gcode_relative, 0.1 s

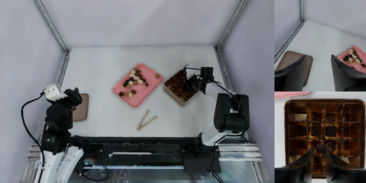R 370 -268 75, 57 48 -66, 65 -76 1, 17. L 214 327 303, 97 23 -6, 23 -95 21, 53. Camera -171 -3 957, 50 3 -87, 0 -100 -3

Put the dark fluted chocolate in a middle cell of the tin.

T1 G91 G1 X-0.6 Y-0.2 Z-0.4 A0.0 B0.2 C0.1 S0.0
T2 G91 G1 X0.0 Y0.0 Z0.0 A0.0 B0.0 C0.0 S53.6
